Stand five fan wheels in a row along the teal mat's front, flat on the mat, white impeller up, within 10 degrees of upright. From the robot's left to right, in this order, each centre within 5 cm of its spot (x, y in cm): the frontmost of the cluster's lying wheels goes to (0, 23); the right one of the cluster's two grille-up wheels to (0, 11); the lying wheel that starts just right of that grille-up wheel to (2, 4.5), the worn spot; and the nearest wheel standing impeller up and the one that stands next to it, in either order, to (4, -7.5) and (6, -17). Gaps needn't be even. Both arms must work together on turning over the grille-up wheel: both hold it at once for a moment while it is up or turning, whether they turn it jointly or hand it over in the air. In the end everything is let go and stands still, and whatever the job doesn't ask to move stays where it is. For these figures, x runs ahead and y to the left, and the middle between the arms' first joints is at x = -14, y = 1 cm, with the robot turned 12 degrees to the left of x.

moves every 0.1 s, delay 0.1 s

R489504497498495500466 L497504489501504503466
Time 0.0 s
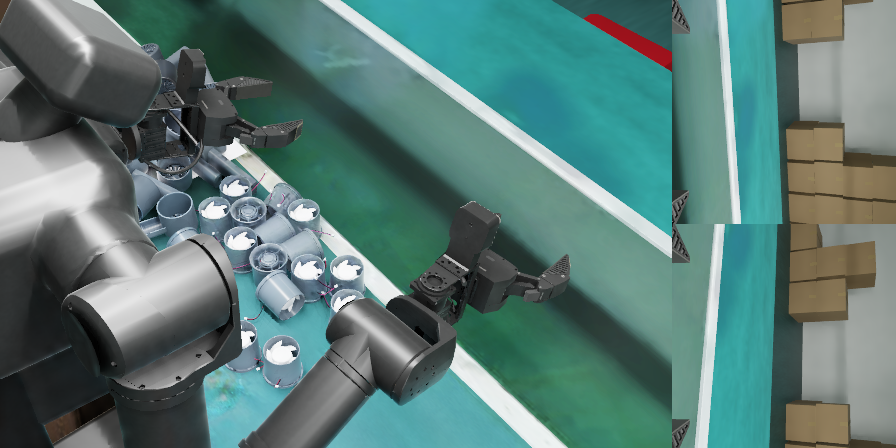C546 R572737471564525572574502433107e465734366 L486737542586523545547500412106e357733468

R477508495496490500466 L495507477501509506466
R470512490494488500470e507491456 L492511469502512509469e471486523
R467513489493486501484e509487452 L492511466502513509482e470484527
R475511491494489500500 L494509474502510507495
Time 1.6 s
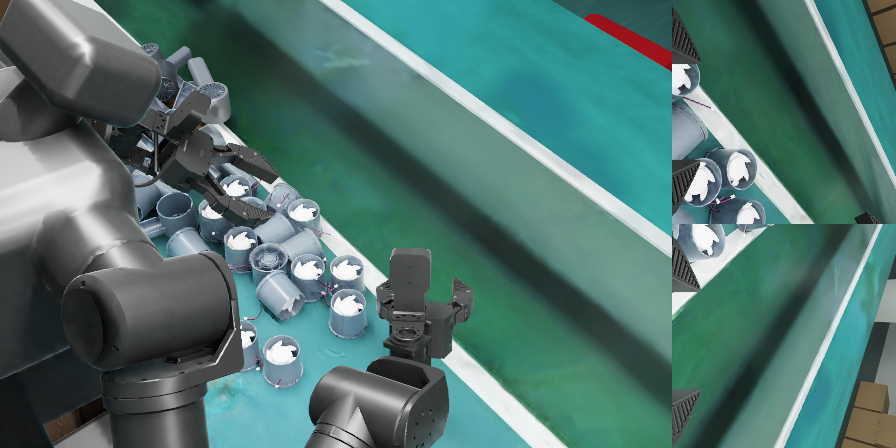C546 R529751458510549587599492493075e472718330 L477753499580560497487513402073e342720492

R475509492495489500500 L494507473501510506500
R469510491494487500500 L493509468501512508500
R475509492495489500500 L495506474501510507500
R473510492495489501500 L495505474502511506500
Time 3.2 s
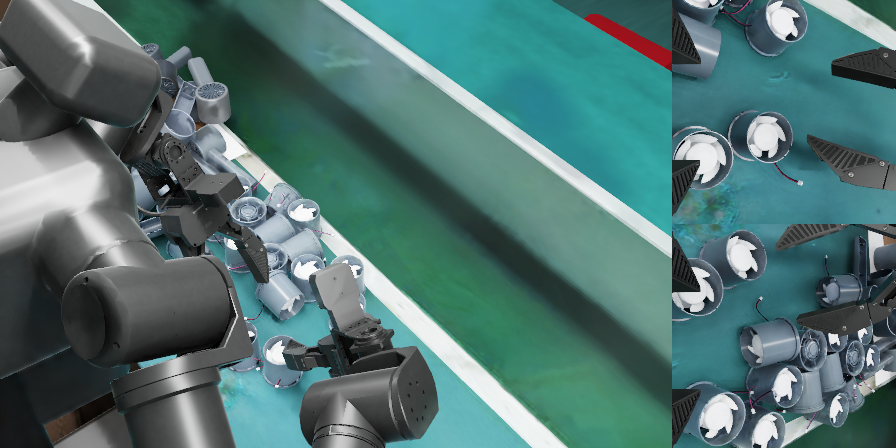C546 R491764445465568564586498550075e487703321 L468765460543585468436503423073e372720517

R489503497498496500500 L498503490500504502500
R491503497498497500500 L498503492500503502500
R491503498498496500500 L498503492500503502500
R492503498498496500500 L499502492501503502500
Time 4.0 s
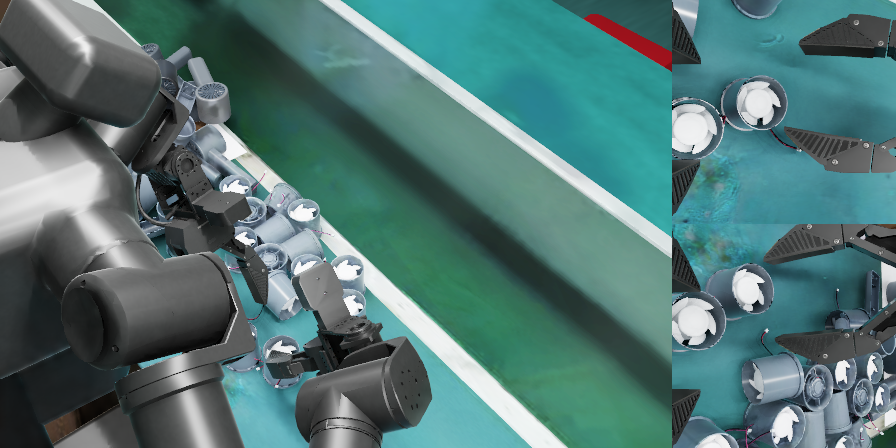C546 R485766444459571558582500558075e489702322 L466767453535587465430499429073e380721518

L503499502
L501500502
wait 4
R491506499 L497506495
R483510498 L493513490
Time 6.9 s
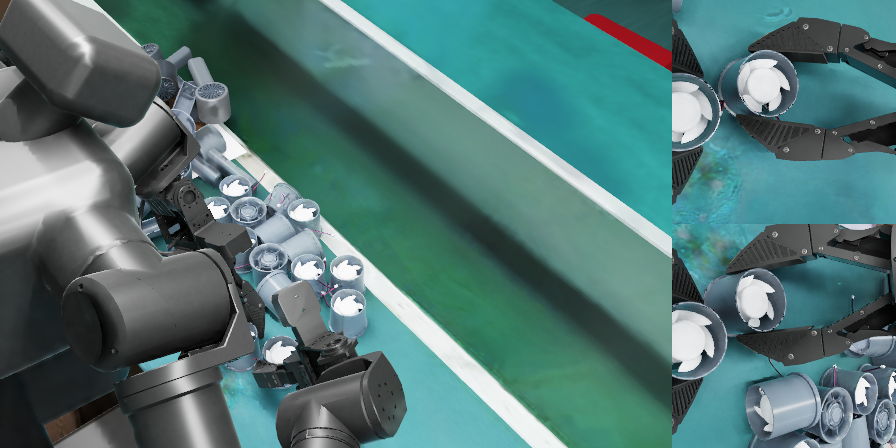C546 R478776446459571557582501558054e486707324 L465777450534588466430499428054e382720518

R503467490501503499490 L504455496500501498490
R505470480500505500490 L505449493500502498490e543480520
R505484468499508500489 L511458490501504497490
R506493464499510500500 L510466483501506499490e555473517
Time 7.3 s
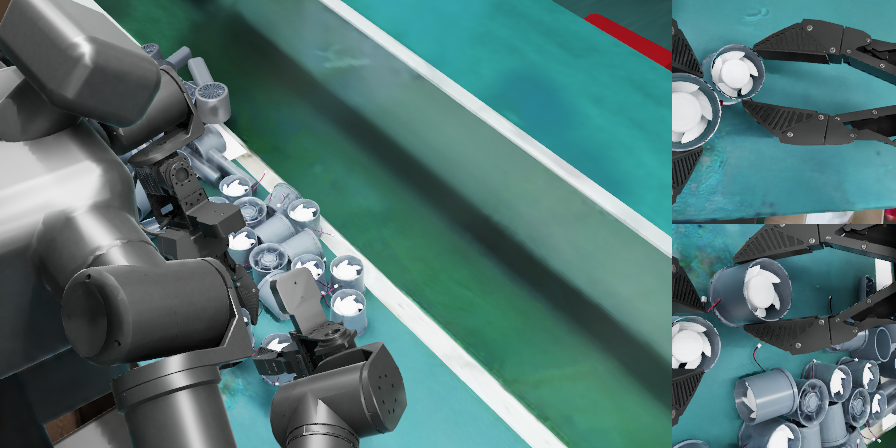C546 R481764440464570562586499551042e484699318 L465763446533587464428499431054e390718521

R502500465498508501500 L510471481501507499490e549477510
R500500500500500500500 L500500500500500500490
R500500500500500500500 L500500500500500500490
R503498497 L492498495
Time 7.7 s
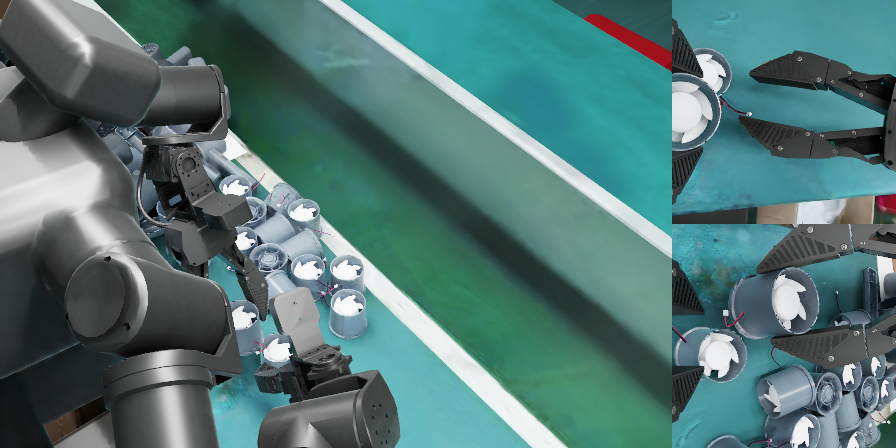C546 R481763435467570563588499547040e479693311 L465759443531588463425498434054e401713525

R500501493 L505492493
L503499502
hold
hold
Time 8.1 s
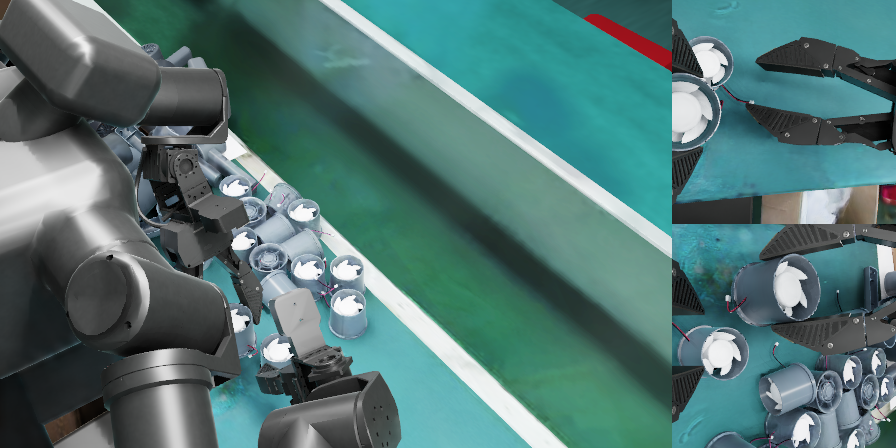C546 R481764433467571563589500546040e479692311 L466757441531587462424499435054e401713524

hold
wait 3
R500500500500500500534
R500500500500500500534
R498505509500497500526
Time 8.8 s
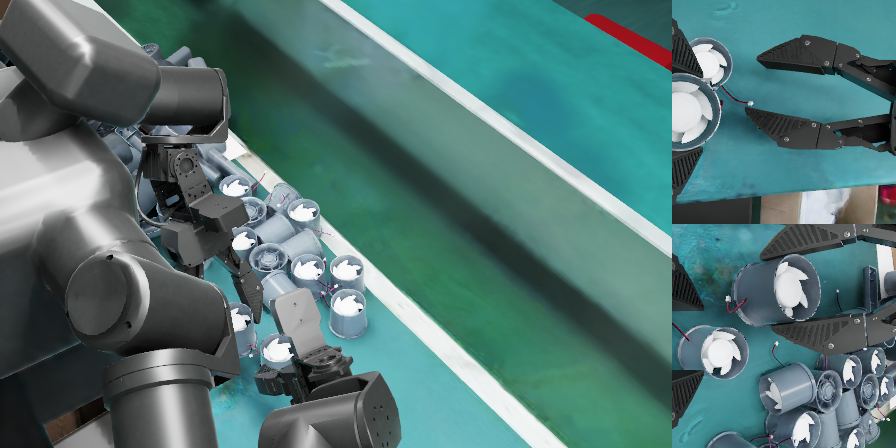C546 R481764433467571563589500546064e481693312 L466756441532587462424499435054e402713524

R497510518500494500510
R497515524500492500500
R497515524500492500500
R497513521500494499500
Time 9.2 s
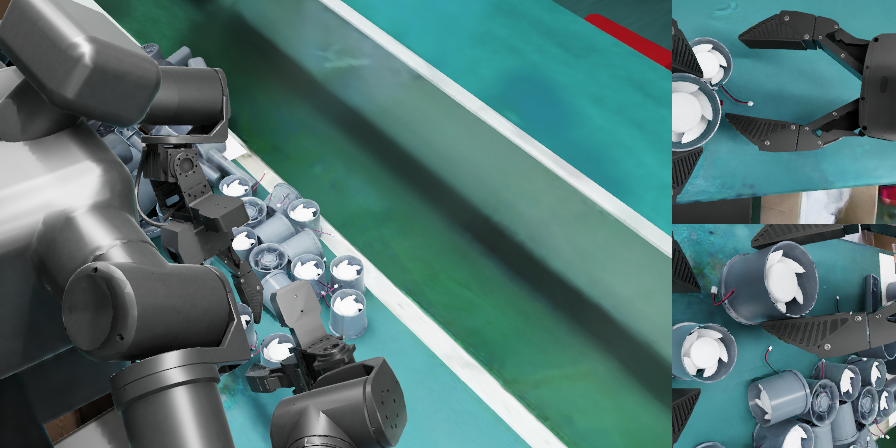C546 R479769441461571559584501554074e486698318 L466756441532587462424499435054e402713524

R499506513500497499500
R498507507
R498511505
R496512505
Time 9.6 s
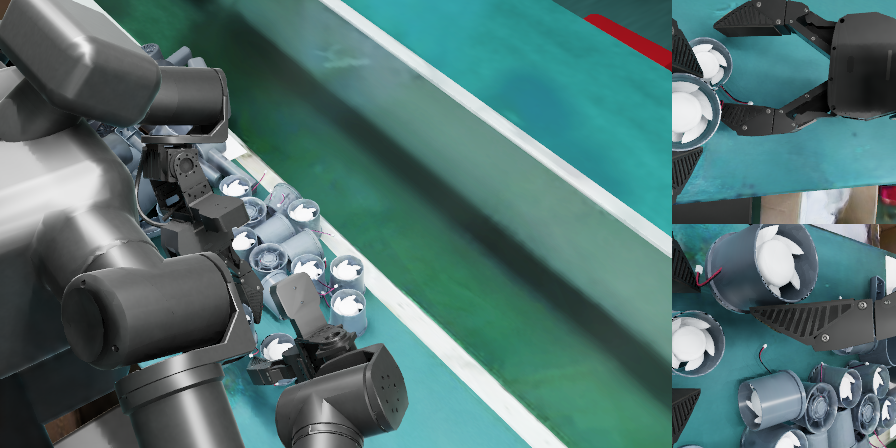C546 R478772445460571558583500556074e488704323 L466756441532587462424499435054e402713524

R497509505500499500500
R498507504
R499507503
R498507503
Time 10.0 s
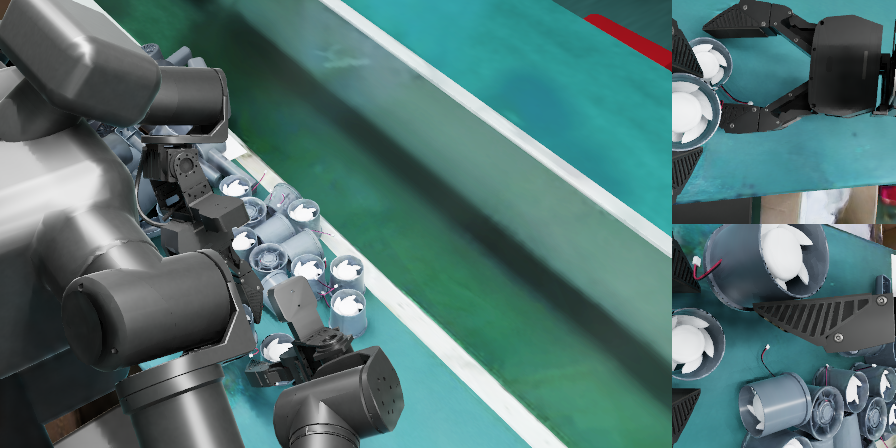C546 R478775446460571558582500557074e488706324 L466756441532587462424499435054e402713524

R498507503
R498505502
R499502501
hold
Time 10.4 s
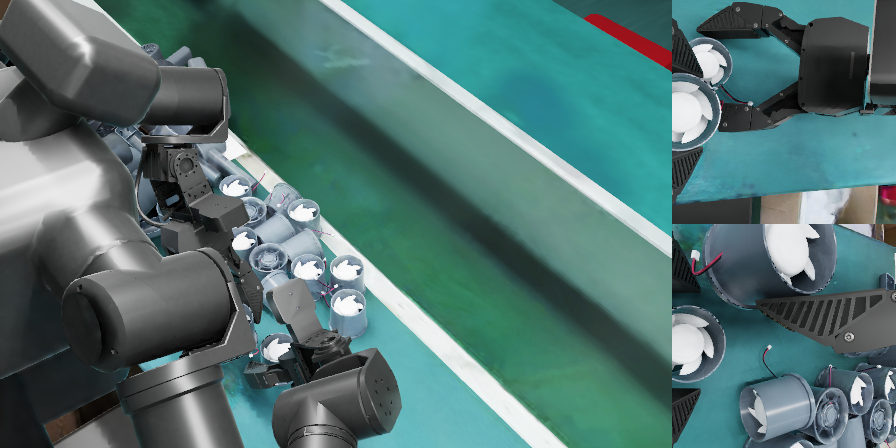C546 R477777447460571558582500557074e487708325 L466756441532587462424499435054e402713524

hold
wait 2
R500501500500499500467
R500501500500499500467
R501500500500500500473 Le502487510
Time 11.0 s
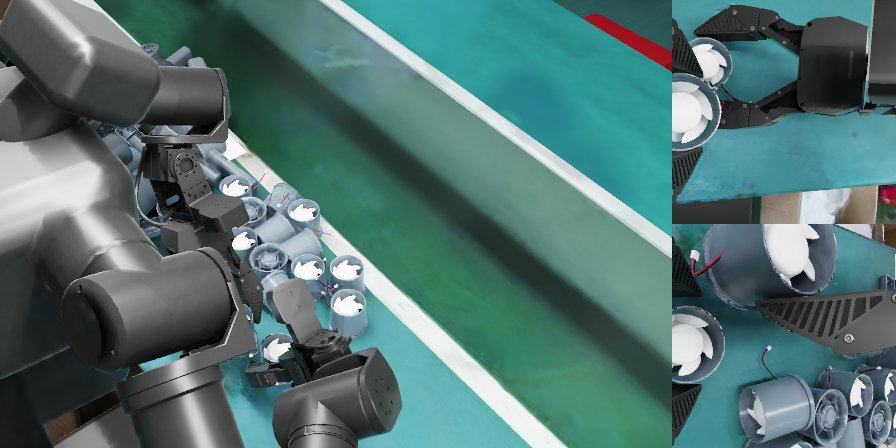C546 R477777447459571558582500558054e487707325 L466756441532587462424499435054e402712524

R500500500500500500487 Le503483513
R503488492500500500487 L499502504
R505476484500499500487
R509474475500496499490
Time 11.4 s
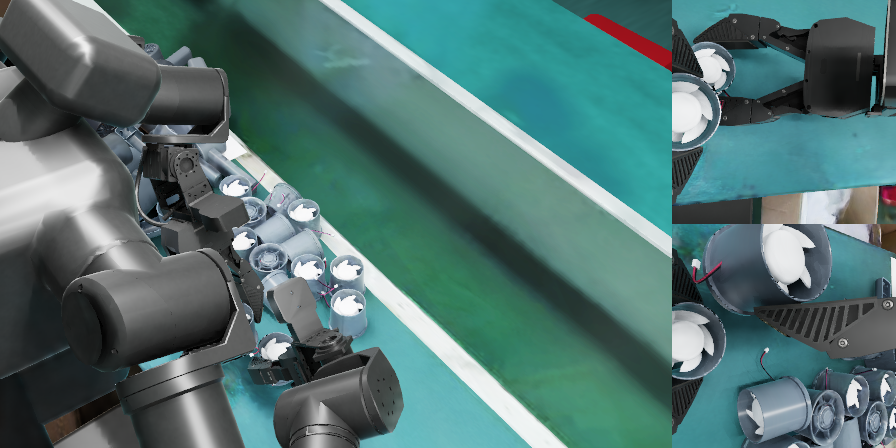C546 R478773444459571558581500558054e489703323 L466756442532587462424499435054e403709527

R508478470500493500490 Le504479514
R507483471499493500490 Le505475517
R507491469499490499490 L502505496501503500490
R505496464499485499490 L502506484500505500490
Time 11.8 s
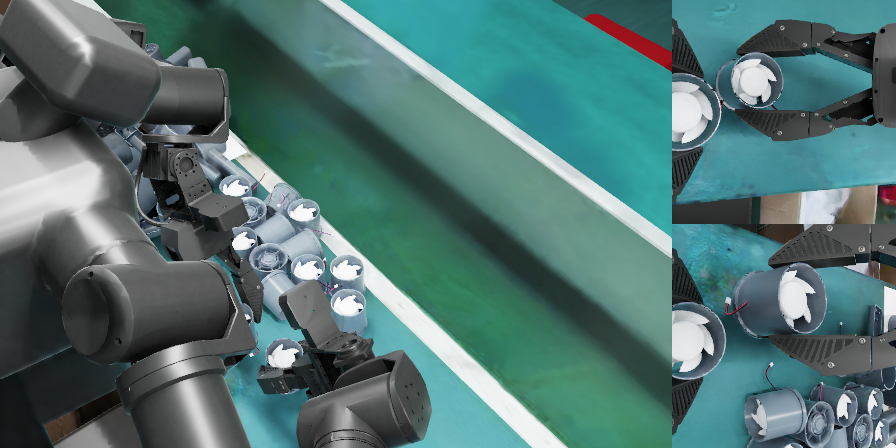C546 R480765433452570553574500567054e493691317 L467757441531587462423499436054e405705529

R506502473499490500490 L501504485500504500490
R506502473499490500490 L503505482500506500490e522485501
R505500467499486500490 L506508475500508499490e530483498
R507501474499489499490 L503507481501507500490
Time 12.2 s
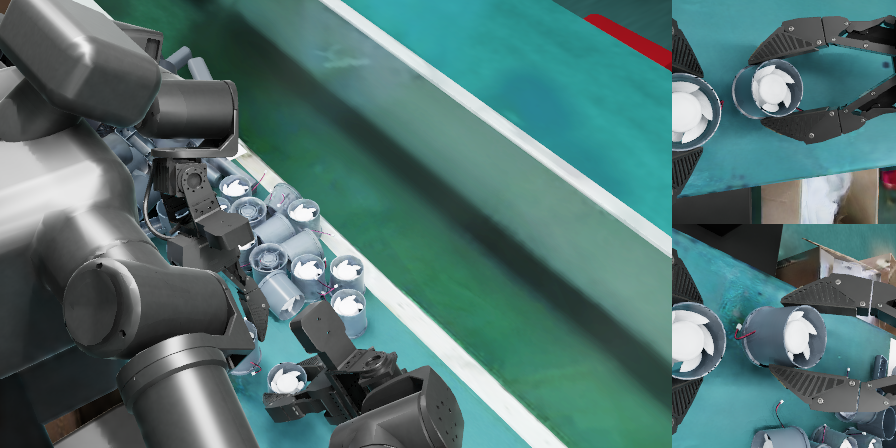C546 R482765421443570543560500580054e496684316 L469759433529587459418500443054e412705527

R507501474500489499490 L501512481501507501490
R505500467500485500490 L505516477500508500490
R507502475499490500490 L501512480500506500490e518491495
R507507478499491499490 L500517486500505500490e514490498
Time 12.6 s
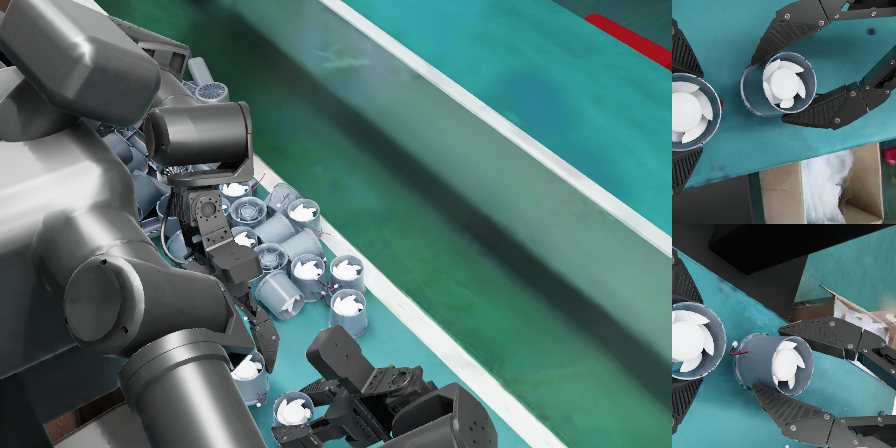C546 R484765411437571533547500588054e498681316 L470763424524587457413500451054e420704523

R504509476500489500490 L503523488500505499490
R505509480500492500490 L498522491501504501490
R504512490500496500490 L497517496
R502515495500497500490 L499515500
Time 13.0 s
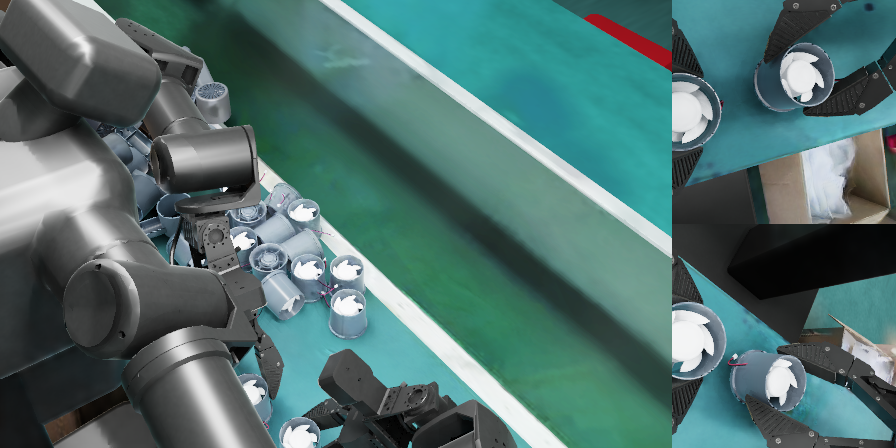C546 R486769403434571525536500593054e500682317 L472770420523587456411501455054e423704521

R501514497 L498514501
R502511499 L497512501
R501509499 L498510501
R500507499500499500490 L498509501500501500490
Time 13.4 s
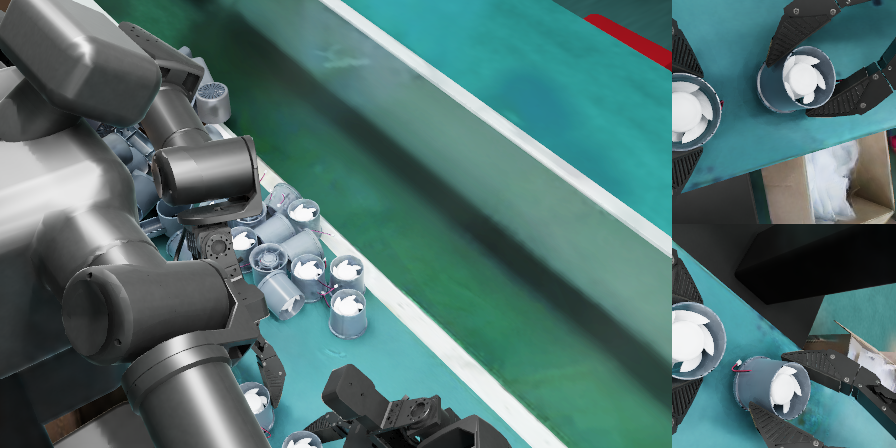C546 R486774402434571525535500594054e499687318 L472774419523587456411501455054e423705520

R500507499 L498508501
R501507499 L498508501
R501507499 L498508501
R501505499 L498507501
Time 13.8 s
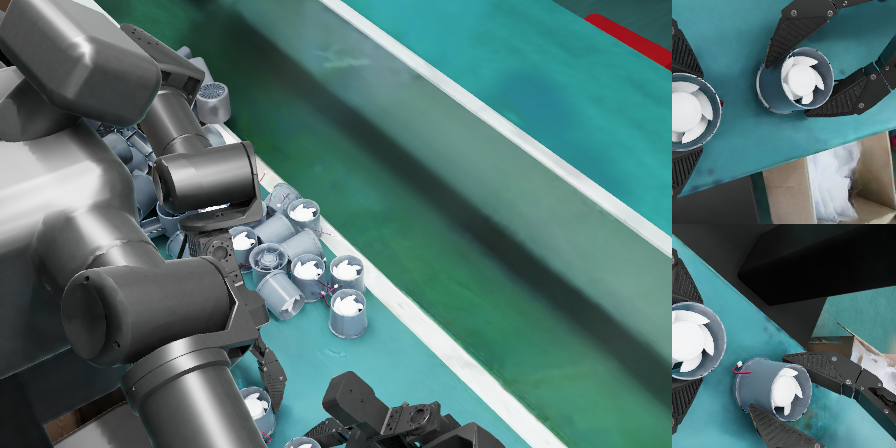C546 R486777402433571524534500594054e498689319 L472776419522587456410501456054e423706519

L498504502
L498502502
L498502502
L498502502
L498502502
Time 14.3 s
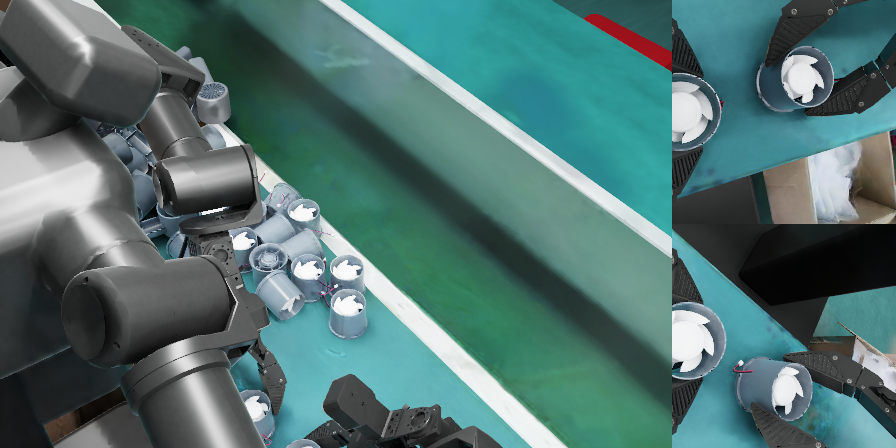C546 R486777402433571524534500594054e497690319 L471777418522587456410500456054e423706520

L500501504
L500501503
hold
hold
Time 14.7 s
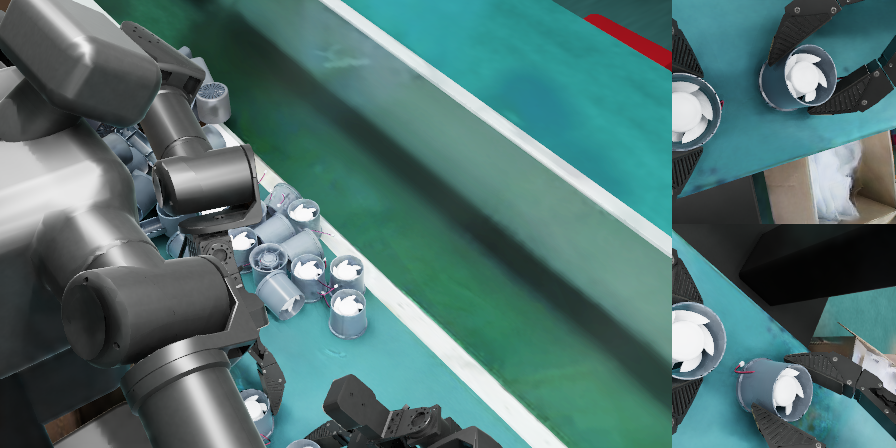C546 R486777402433571524534500594054e497690319 L471777419522587456410501456054e424705520

hold
hold
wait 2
R500500500500499500521 L500500500500501500520
R500500500500499500521 L500500500500501500520
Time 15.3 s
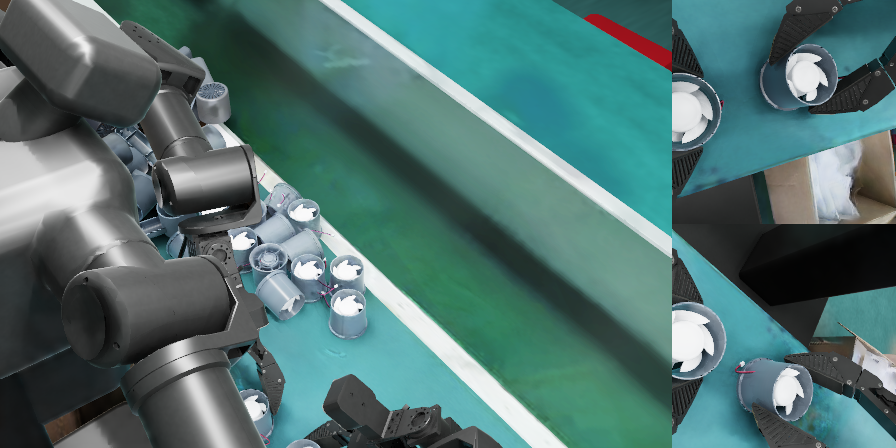C546 R486777401433571523534500594056e497690319 L471777419522587456410500456055e424705520

R500499501500500500517 L501500500500500500518
R500499500500500500507 L500500500500500500508
R502493499 L499485502
R504486499 L498470504
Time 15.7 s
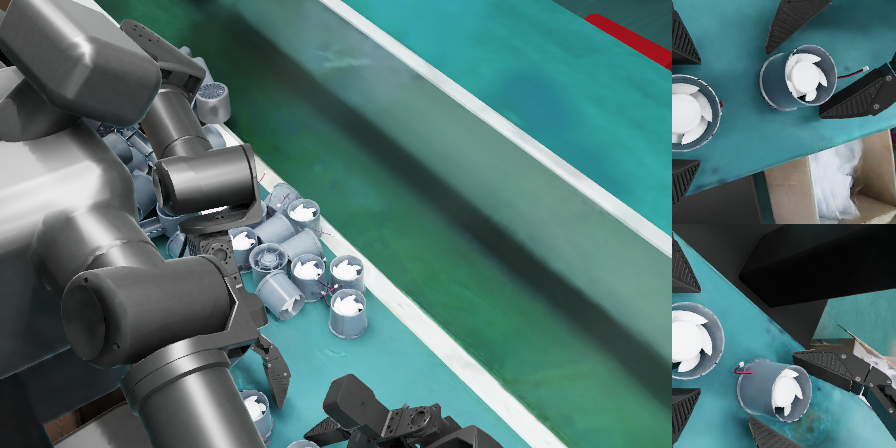C546 R486775401433570524533500594073e498689319 L470774420521587456410500457073e424704521

R503490499 L502475503
R503490498 L502476506500498498500
R503485498 L497471511500497500500
R505482498 L499464510499496499500
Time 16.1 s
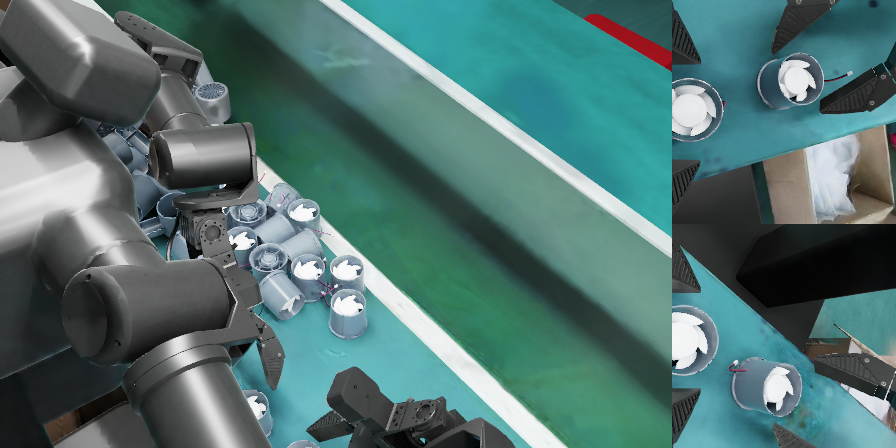C546 R488771401433570524534500594073e500684318 L469765422522587456411500455073e422702523

R505478498 L498474517500491498500
R506473500501501500500 L495483522500487499500
R505473505502502500500 L490494525500484500500e474496518
R502477508503503501500 L492499526501482499500e471495518
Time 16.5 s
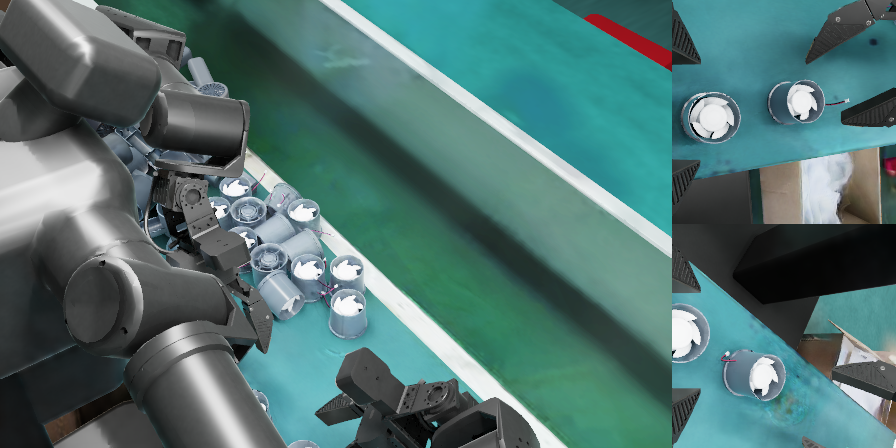C546 R490761402434570526535498594073e502677317 L467757430531587461420501440073e415702527

R501481514506504501500 L489504528501481500500
R501485518507505501500 L487504526500482501500
R499489522508505502500 L486504526500482501500
R499491525509506502500 L488503525500482500500
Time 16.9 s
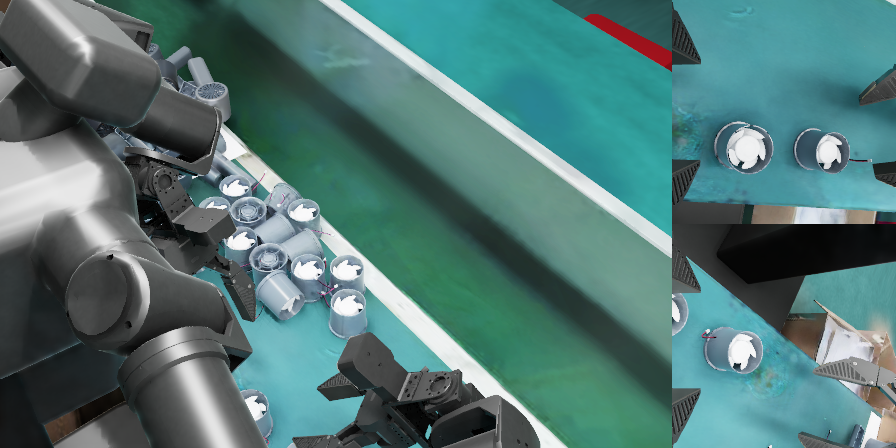C546 R490754411434565539542489590073e499678315 L463758444541587474443503418073e399701533

R498494525508506502500 L486503525500481500500
R497494525508506502500 L486503525500481501500
R497493525509505502500 L486503524500482501500
R497493525509506502500 L487503525500482500500
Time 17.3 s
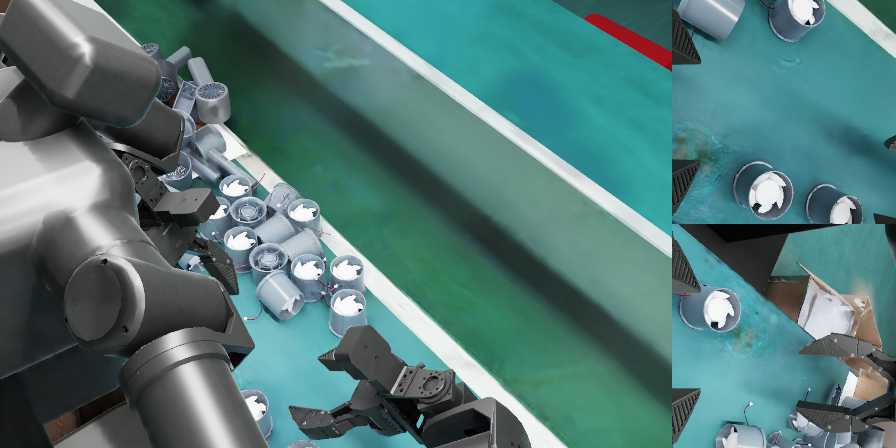C546 R489752419436558550549481585073e498681316 L458759453546588486464504407073e385700535

R498493525509506502500 L487503525500482500500
R497493525509506502500 L487503525500481501500
R498493525509506502500 L487503525500481501500
R497493525509506502500 L487503525500482500500
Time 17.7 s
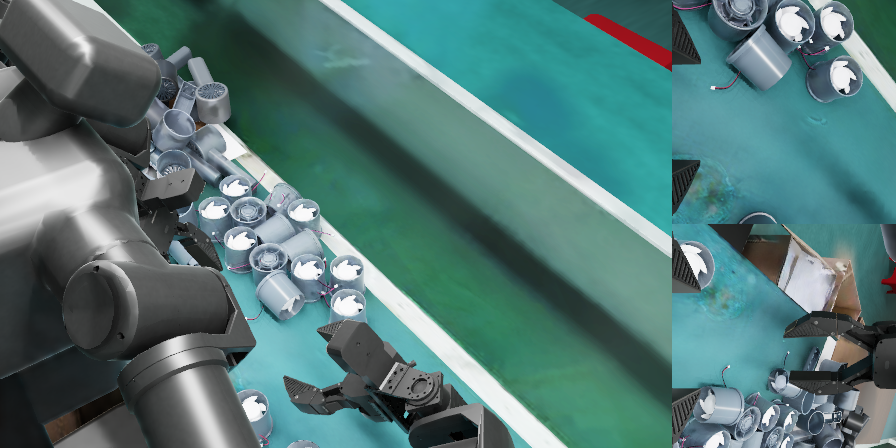C546 R488749429439549562558473577073e495687317 L454760465549587500491505401073e371697535

R497493526509506502500 L486504525500482500500e469493495
R497493526509506502500 L486504525500481501500e472494495
R498493526509506502500 L487504525500481501500
R498493526509506502500 L487503525501482500500
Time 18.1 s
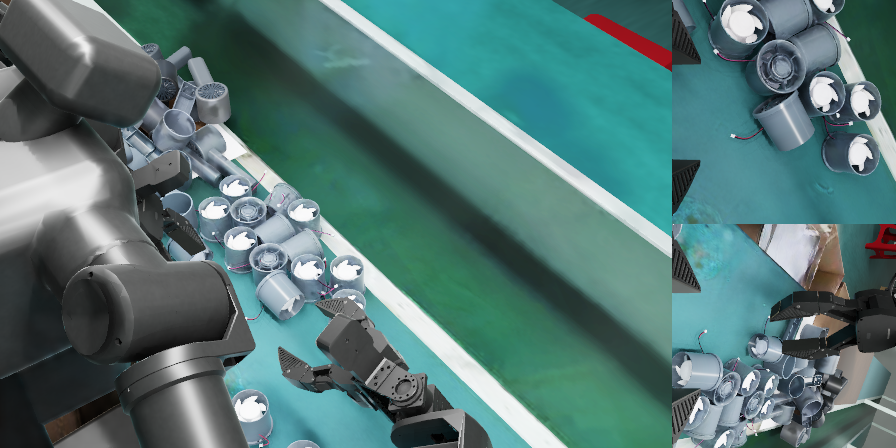C546 R487747440444539573565466568073e491696319 L449761476547587514518506402073e361694533

R498492526509506502500 L487503526501481500500
R498492526509506502500 L486504524500481501500
R498495515505504501500 L491503513499490501500
R498496513505503501500 L492503512500491500500
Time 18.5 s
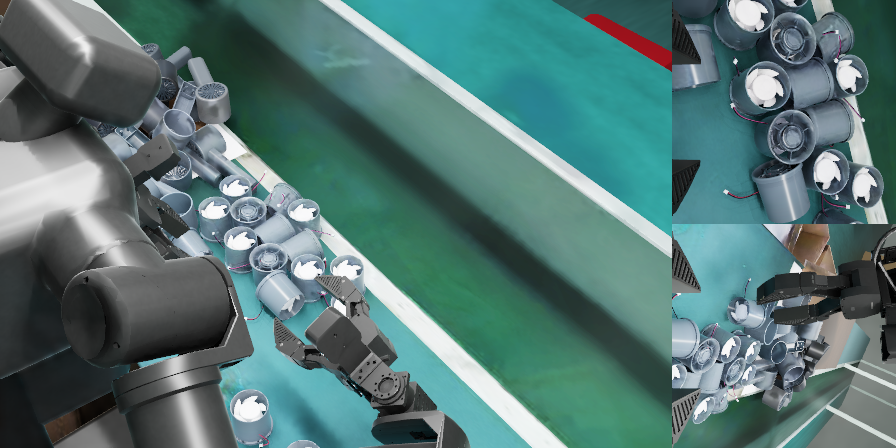C546 R486744448449530581571461559073e486704321 L445762485542587525540507409073e355691532

R499496515505504501500 L493502516500488500500
R499496516505504501500 L491504515500489501500
R499497510503502501500 L495503509500494500500
R499497508503501501500 L496502507500495500500
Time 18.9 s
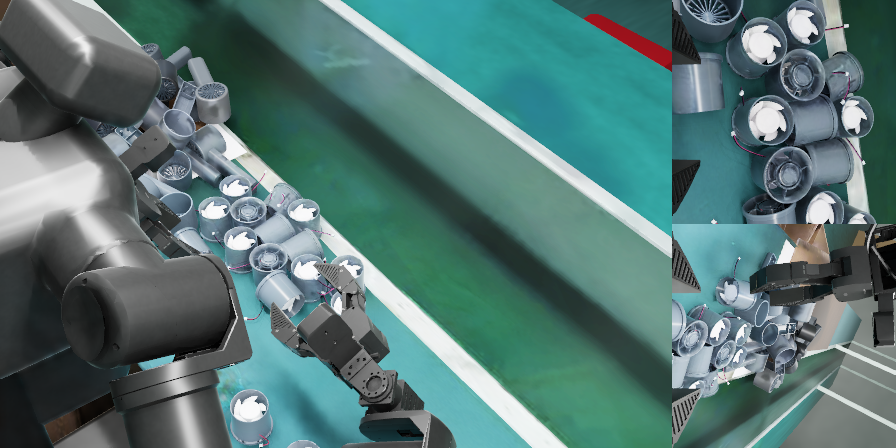C546 R485743453453525585574459553073e483708323 L442762490539587531552507415073e353690531

R499498508503502500500 L496502508500494500500
R499498508503502500500 L496502509500494500500
R499497507503501501500 L495503507500495501500
R500498507502501501500 L496502507501495501500
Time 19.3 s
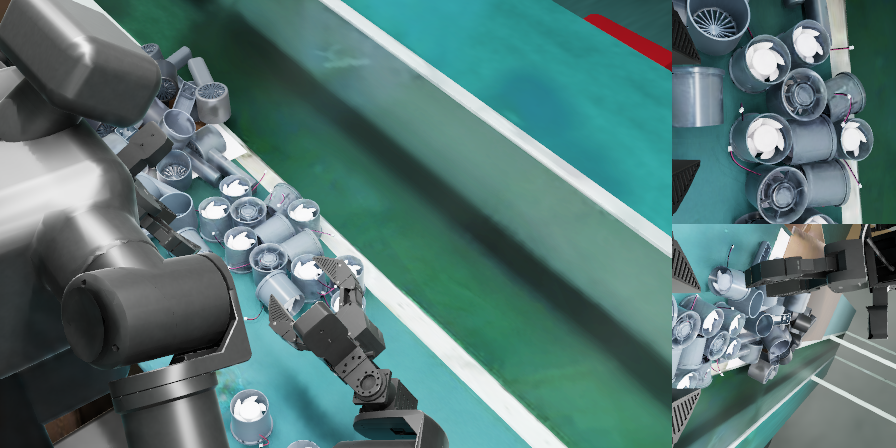C546 R485742456454521586575458550073e481710325 L441763494536587534559507419073e352690531

R500498507502502501500 L497502507500495500500
R499498507502502500500 L497502506500496499500
R499499505 L497501504
R499499502 L498502501
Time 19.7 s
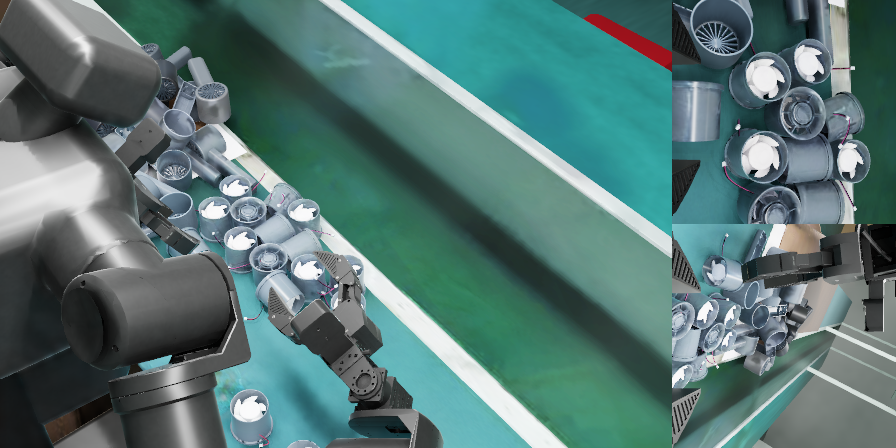C546 R485742458456519588577457547073e480712326 L440763496535586537563507423073e352690531

hold
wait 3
L501510501499500501493
L503518503499501501493
L503514503500501500494
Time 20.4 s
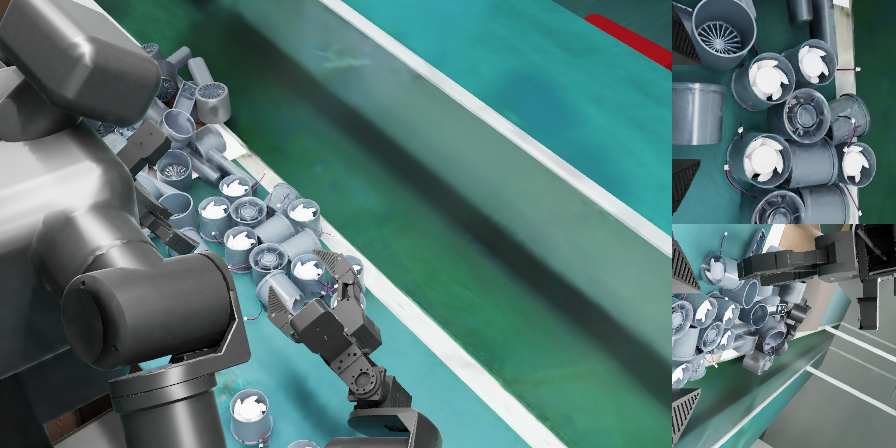C546 R485742458456519588577457547073e480712326 L440767497534587536563507422069e352690531

L502511502
L502512501
L502512502
L502510501
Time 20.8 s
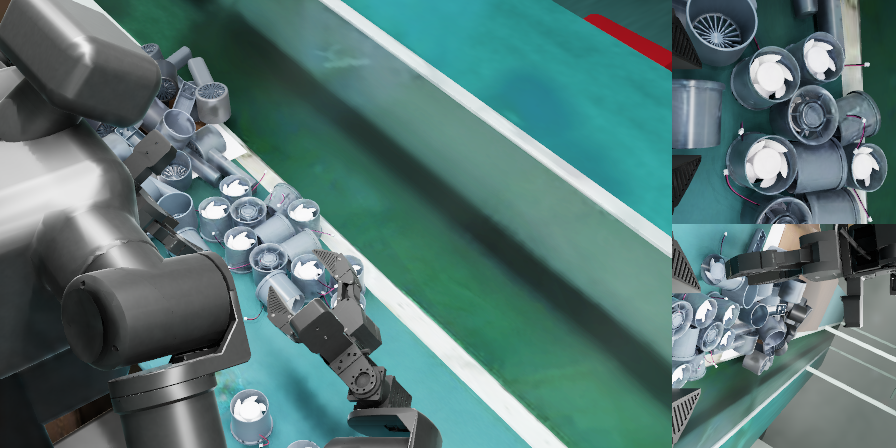C546 R485742458456519588577457547073e480712326 L441771498535587536562508422067e352692530

L502508500
L502507500
L502507501
L502507500
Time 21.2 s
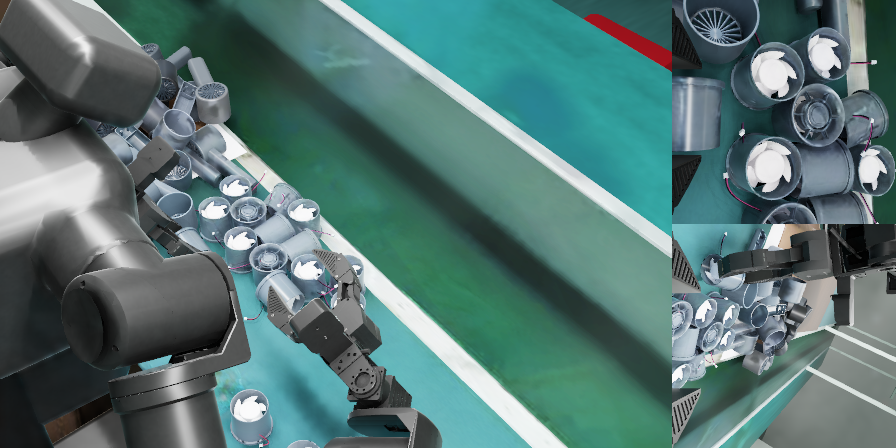C546 R485742458456519588577457547073e480712326 L441774498535587536562508422067e353693530

L501505500
L501503499
hold
hold
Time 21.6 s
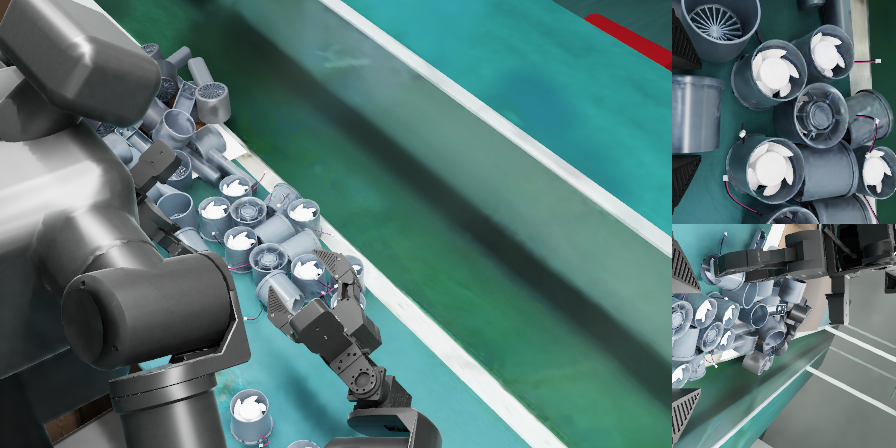C546 R485742458456519588577457547073e480712326 L441776499534587536562508422067e353694530

hold
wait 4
R500500501500500500507 L500499500500501500475
R499500502500500500507 L500499500500501500475
R499500503501500500505 L500499501500500500480
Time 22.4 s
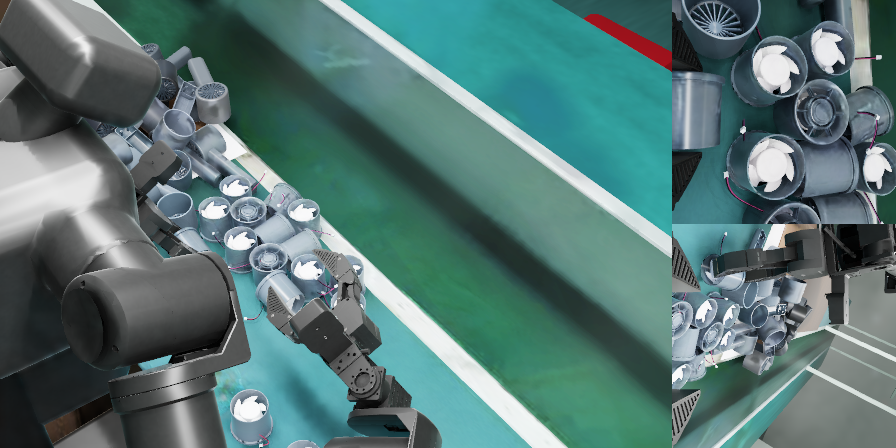C546 R485742459456519588577457547078e480713327 L442776498535587536562507422055e353694530

R499500503 L500499501500500500487
R499501503 L500484500500500500487
R499501503 L501469500500500500487
R500501503 L507461499498502498490
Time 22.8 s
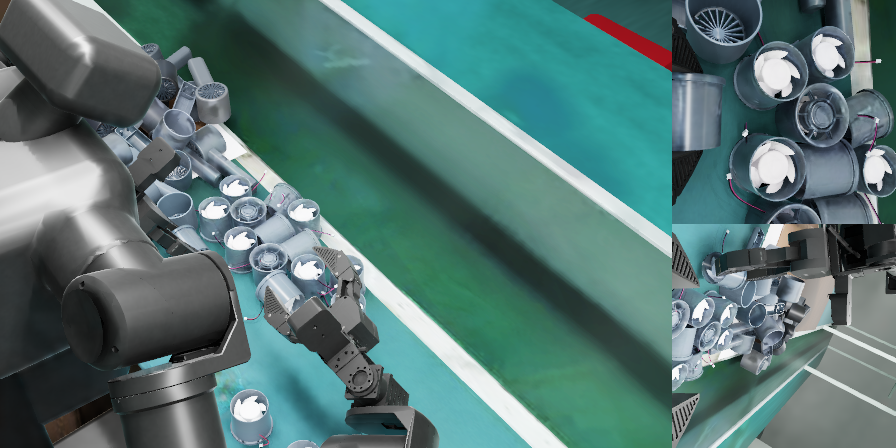C546 R484742460456518588577456547080e480713327 L441771498534587535562508422055e352690531

R500501503 L510461498496504496490
R500501502 L508473499497503497490
R499501502 L511483497495504496490
R499501503 L515487493491506495490
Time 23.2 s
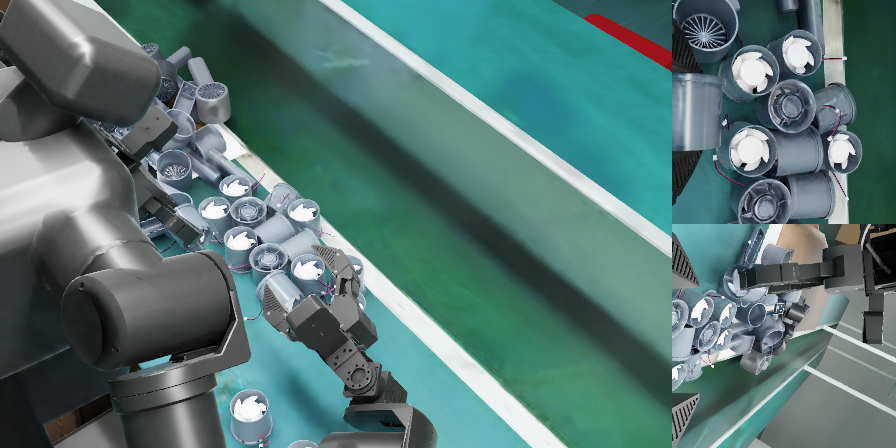C546 R484742461456518588577456547080e479714328 L445760495540588525557497418055e350681533

R499500504 L517488495490507494490
R499500504 L518490495490507493490
R499500504 L517492496491507493490
R499500504 L516493496490507494490
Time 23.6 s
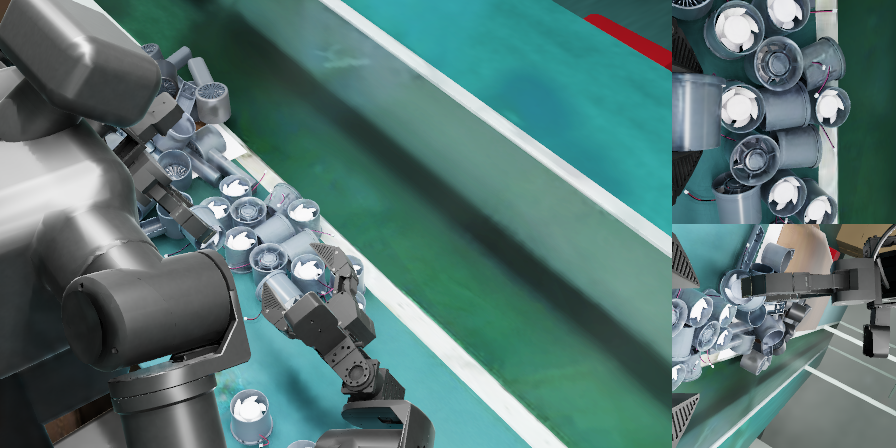C546 R483742462456518588577457547080e479715329 L451756492550586508548481414055e348674533

R499500504 L516494496490507494490
R498501505 L517493498491507494490
R498501505 L516494497490507494490
R498500505 L518493497490507494490
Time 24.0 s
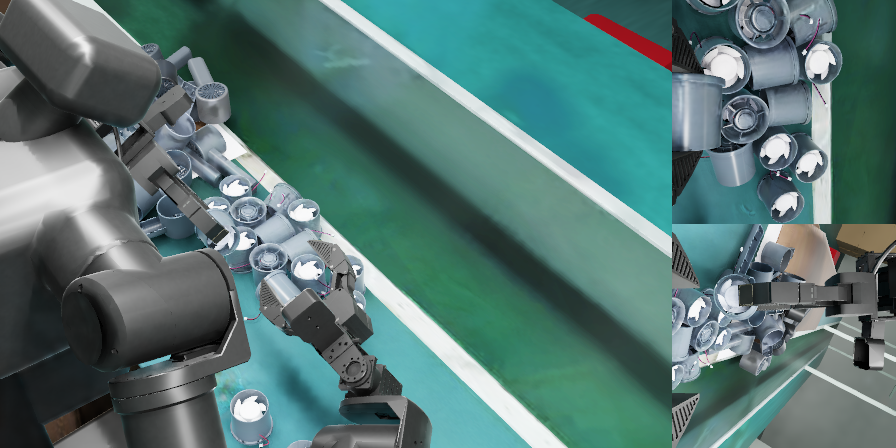C546 R482743464456518588577456547080e479716330 L458753488558581486534461415055e347670533

R499501504 L517494497490507494490
R498500505 L518493495490507493490
R498501505 L517494495489507494490
R498501505 L517494494489507494490
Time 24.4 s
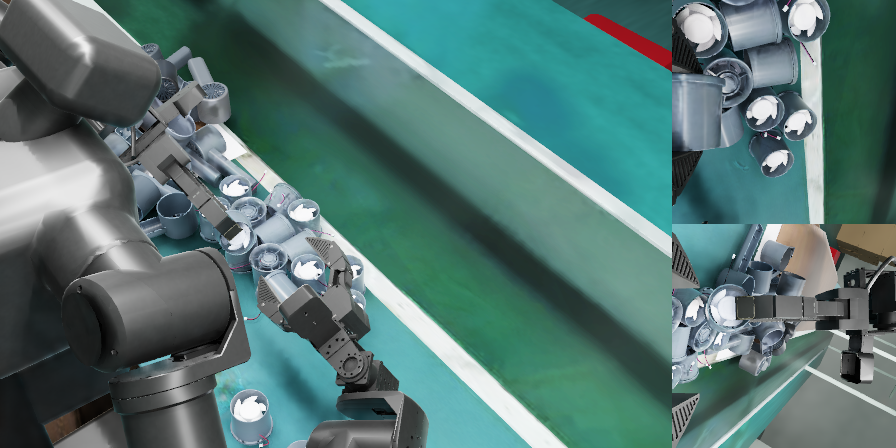C546 R481743466456518588577456547080e479717331 L463751485562572469522446419055e349671534

R498501505 L518494496490507494490
R499501505 L517494495490507494490
R499500504 L512496499494504496490
R500500503 L509497499495503497490
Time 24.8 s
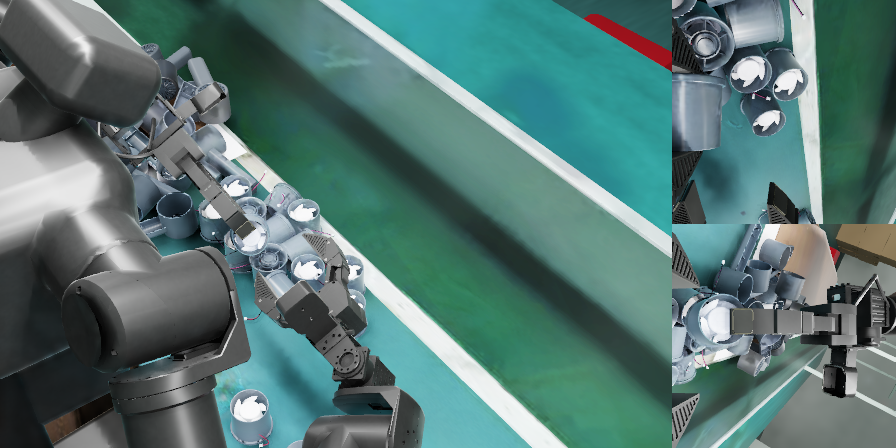C546 R480743467456518588577457547080e478718332 L469749483564563455511435425055e352676535

R499500503 L509495496494504497490
R499501503 L510496498495504497490
R499501502 L509496499496503497490
R500501503 L508497498496503497490
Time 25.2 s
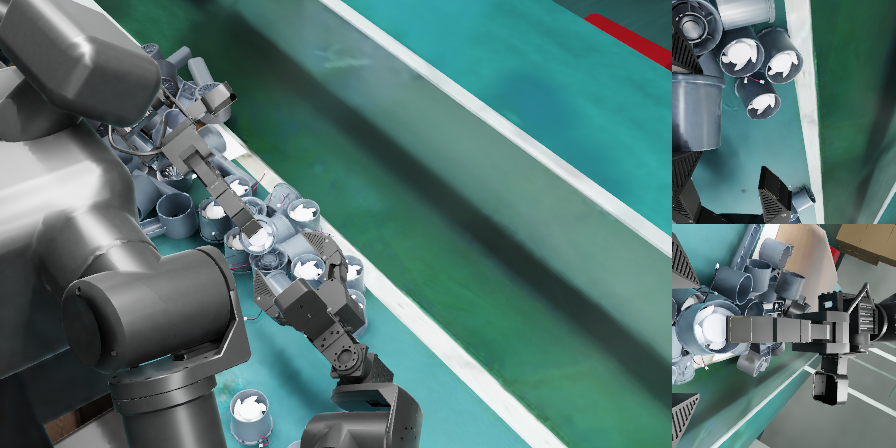C546 R480743468456518588577456547080e478719333 L472748481563556447504429430055e354679535

R500501503 L508497498495503497490
R499501503 L508497498495503497490
R499501502 L506497499497502498490
L504498500
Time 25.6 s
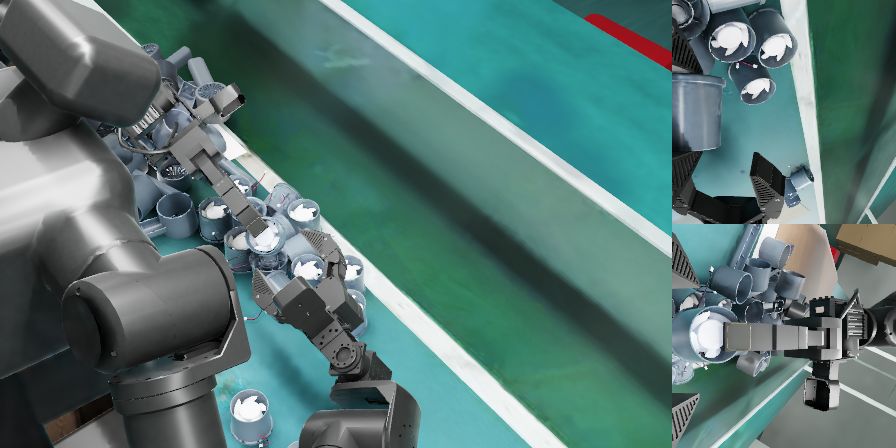C546 R479744469456518588577456547080e478719334 L475747480563551441499425434055e356682536

L502498501
L501499501
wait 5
R494502510
R489504517
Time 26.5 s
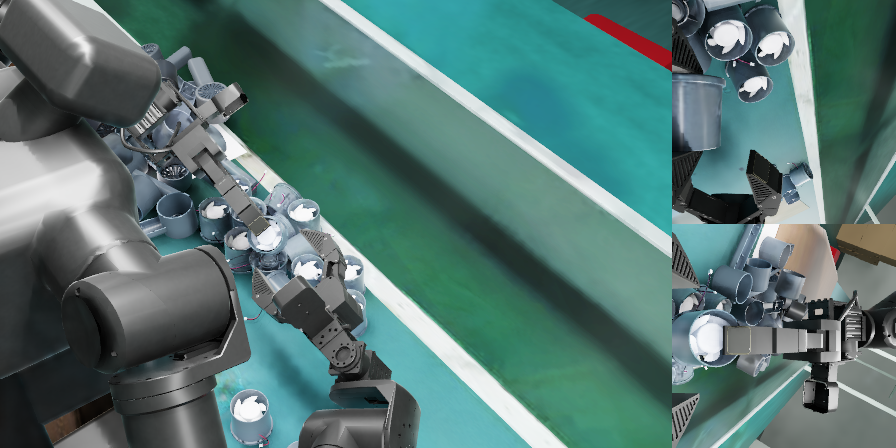C546 R478745472456518588577456547080e477720335 L475747481563550441498425434055e357682536

R490502514500500501500
R494502512
R494502512
R494501512
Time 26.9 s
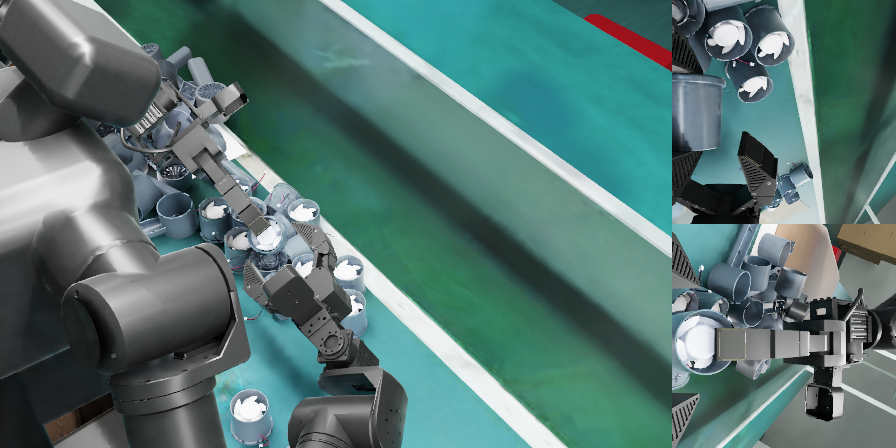C546 R475746476456518588577457547080e476723338 L475747481563550441498425434055e357682536

R495501510
R497501508
R497501507
R497501507
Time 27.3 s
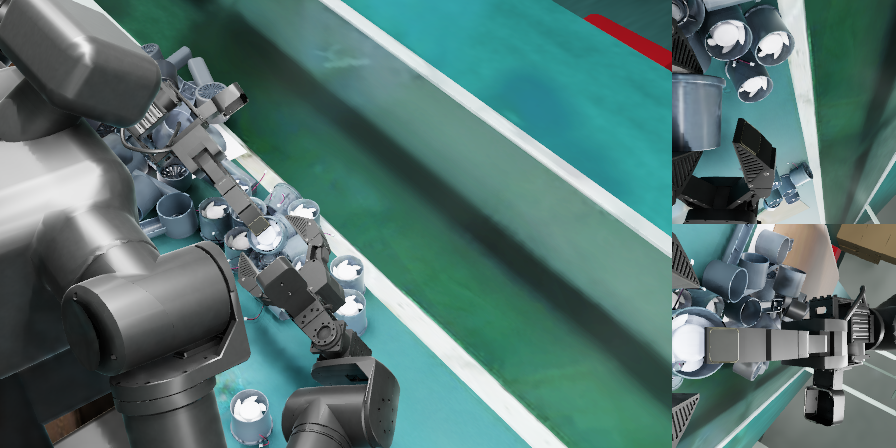C546 R474746480456518588577457547080e475725341 L475747481563550441498425434055e357682536

R497500507
R497500506
R498500504
hold
